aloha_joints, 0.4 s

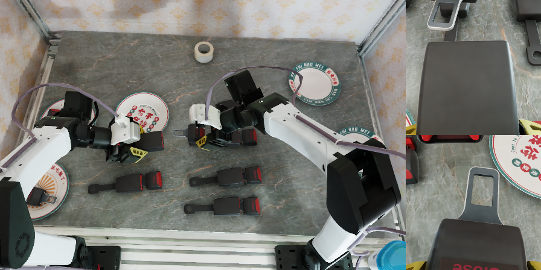R joints 29 106 74 -31 -40 -56, 321 -3 120, -1 74 -68, 100 6 4, 54. L joints 0 91 52 -36 55 74, 290 152 119, 10 -83 -55, -99 -12 0, 49. Camera 3 8 839, 40 -2 -92, -1 -100 2
[0.005, 1.589, 0.909, -0.623, 0.968, 1.283, 0.52, 0.502, 1.858, 1.298, -0.542, -0.699, -0.981, 0.57]

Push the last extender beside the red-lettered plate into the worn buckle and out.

[0.005, 1.592, 0.916, -0.625, 0.961, 1.284, 0.06, 0.526, 1.863, 1.311, -0.546, -0.759, -0.997, 0.14]
